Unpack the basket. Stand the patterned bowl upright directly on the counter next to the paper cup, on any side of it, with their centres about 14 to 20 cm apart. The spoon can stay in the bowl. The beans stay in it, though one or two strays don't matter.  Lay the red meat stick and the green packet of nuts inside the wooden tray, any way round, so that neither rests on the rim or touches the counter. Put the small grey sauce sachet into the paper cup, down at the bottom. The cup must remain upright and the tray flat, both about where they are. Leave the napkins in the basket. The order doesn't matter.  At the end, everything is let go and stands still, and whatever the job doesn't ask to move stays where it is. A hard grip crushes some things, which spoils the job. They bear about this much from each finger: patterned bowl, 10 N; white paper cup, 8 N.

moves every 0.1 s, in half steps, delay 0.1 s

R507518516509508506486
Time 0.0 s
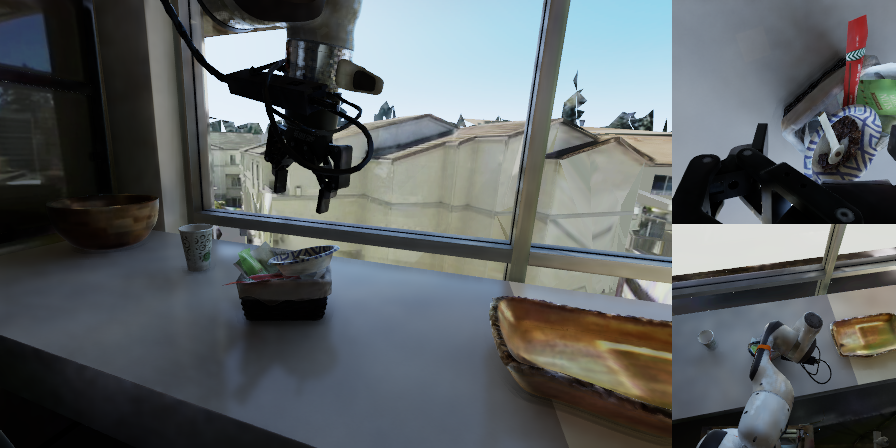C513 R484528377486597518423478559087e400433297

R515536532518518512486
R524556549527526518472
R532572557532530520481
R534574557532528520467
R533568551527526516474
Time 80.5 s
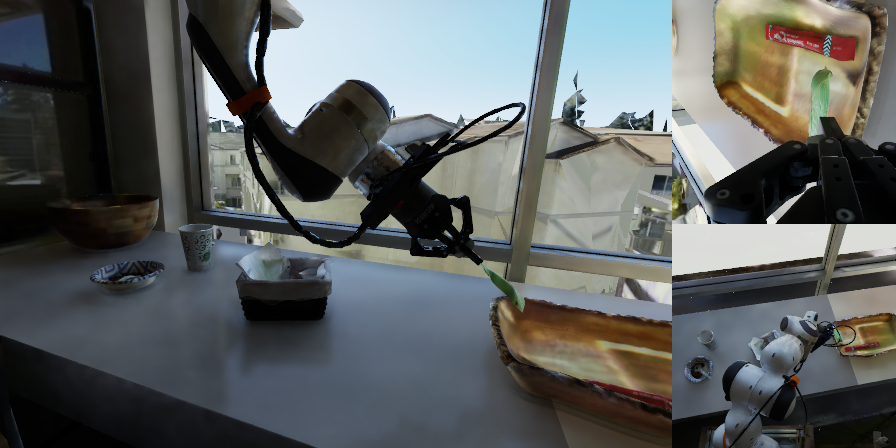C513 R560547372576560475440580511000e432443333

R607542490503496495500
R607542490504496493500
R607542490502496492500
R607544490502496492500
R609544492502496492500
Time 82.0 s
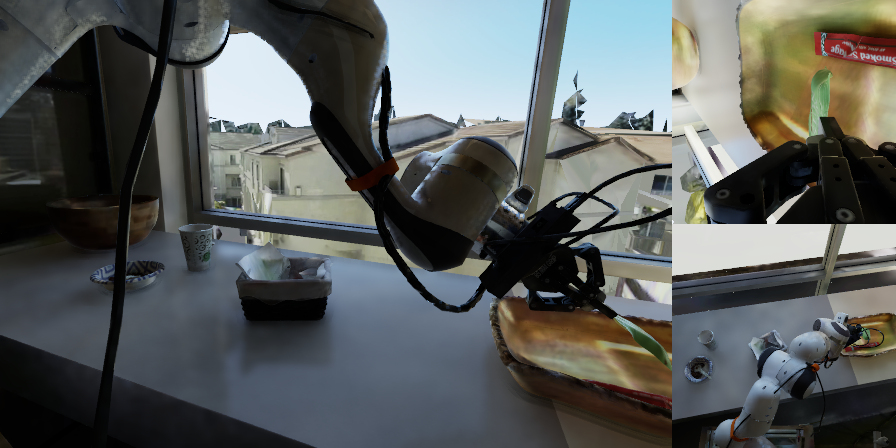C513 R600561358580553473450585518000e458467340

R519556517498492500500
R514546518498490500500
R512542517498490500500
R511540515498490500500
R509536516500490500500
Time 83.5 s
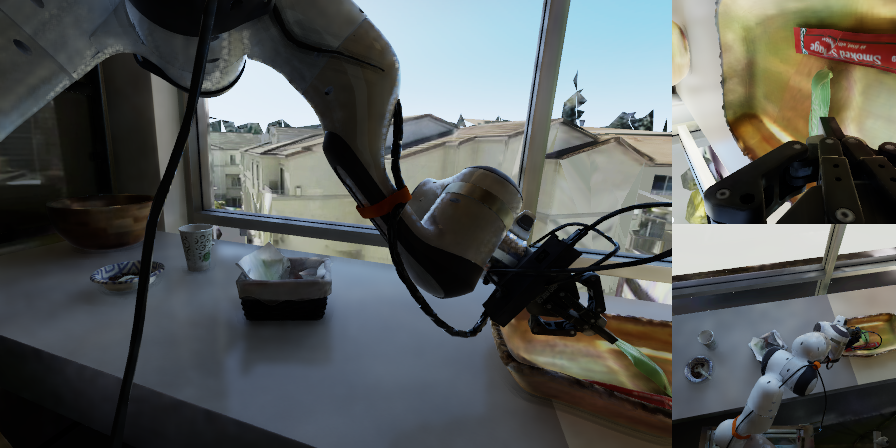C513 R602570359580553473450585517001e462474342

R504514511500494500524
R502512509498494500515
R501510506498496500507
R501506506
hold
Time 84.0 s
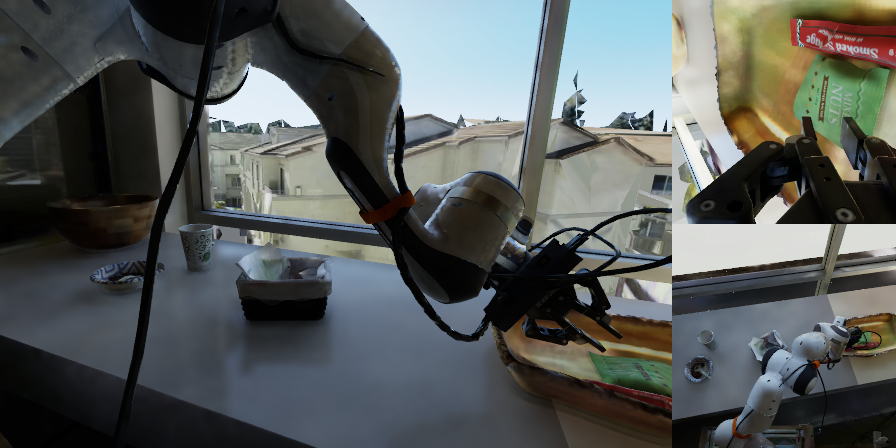C513 R603572361581553475449585515026e463475343

hold
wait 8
R483488502
R470476507
R459454509
R451436507
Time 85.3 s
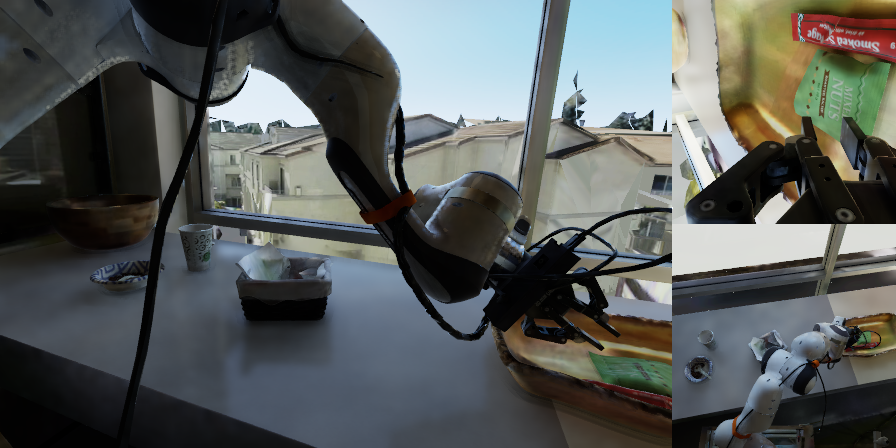C513 R602571362582552476450585515026e462475343

R450416503
R452406495
R451402489497504505500
R452402487497506505500
R452404487496506507500
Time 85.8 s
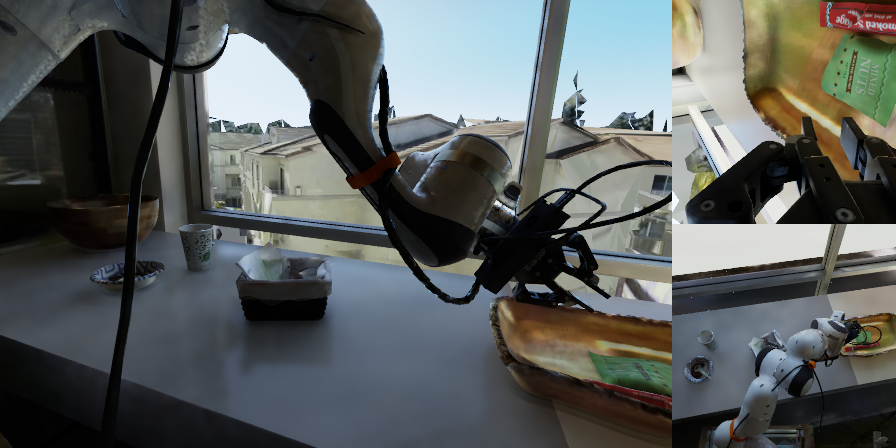C513 R599557365583551479451586515026e456466342

R450406486494506507500
R456436486494506507500
R460466485494506507500
R467494484494506507500
R471506485494508507500
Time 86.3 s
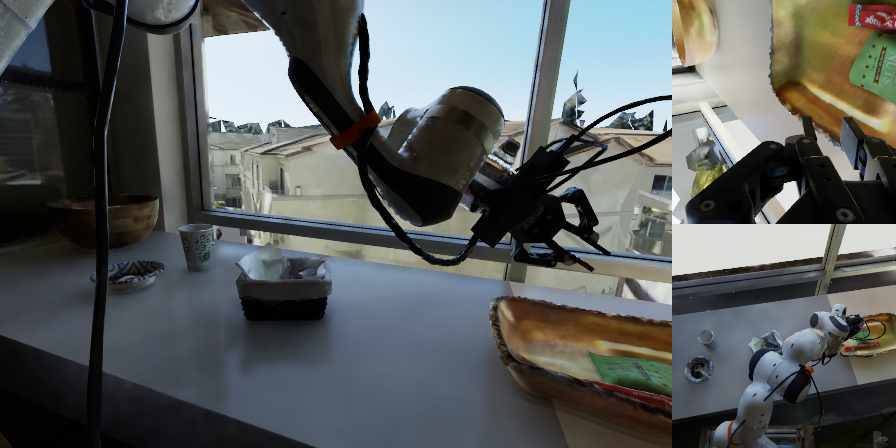C513 R596542365583552479451586516026e450457339

R474508486495508505500
R479502491495506503500
R487496495
R493492496
R498494498
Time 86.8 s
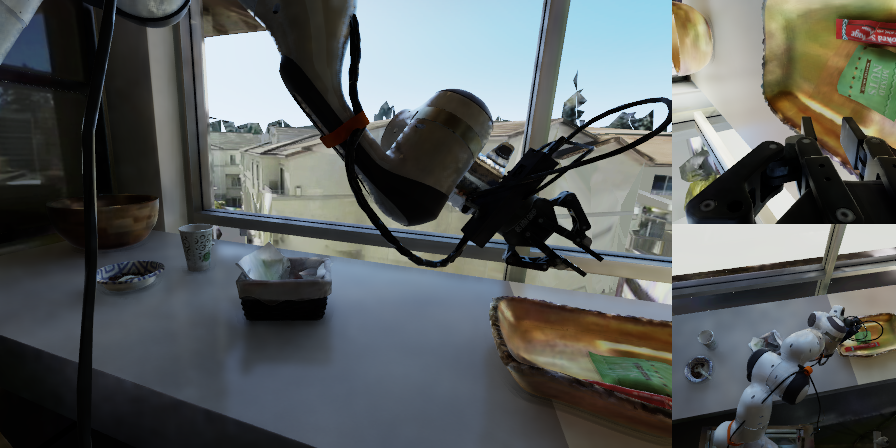C513 R592544364581553475449585515026e449456339

R502496498
R504500499
R504502501
R504504501
R504504501
R504504501
R504502501
R504502501
R504502501
R504502501
R504502501
R504502501
R504502501
R504502501
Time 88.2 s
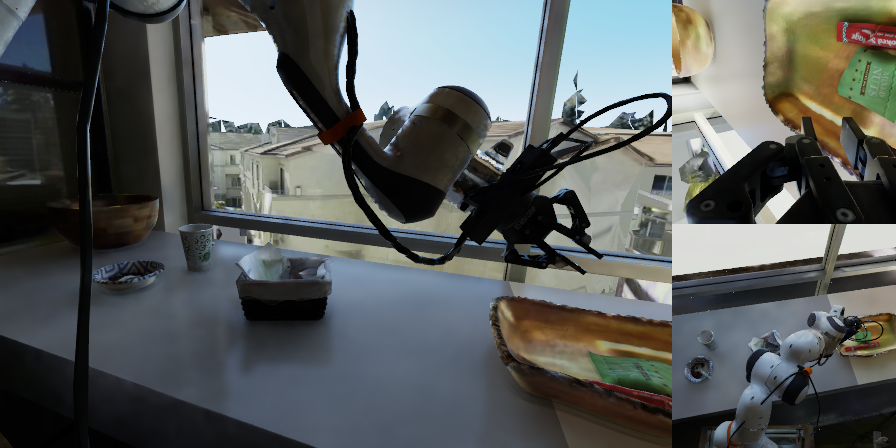C513 R592543364581553475449585515026e448455338

R504500501
R504498501
R504498501
R504498501
R504498501
R504498501
R504500501
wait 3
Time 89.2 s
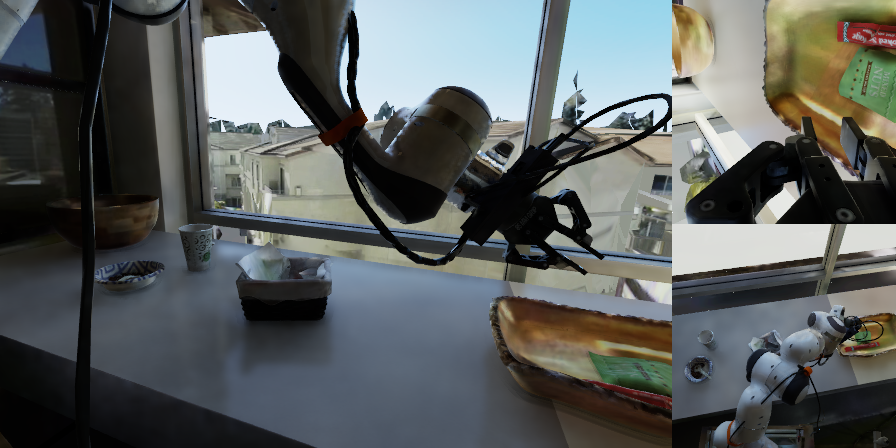C513 R592543363581553475450585515026e448455338

hold
hold
hold
hold
hold
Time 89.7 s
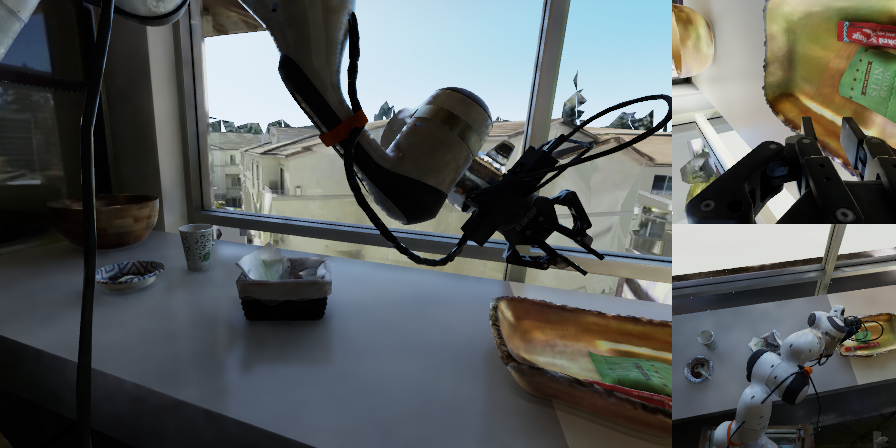C513 R593543364581553475450585515026e448455339

done
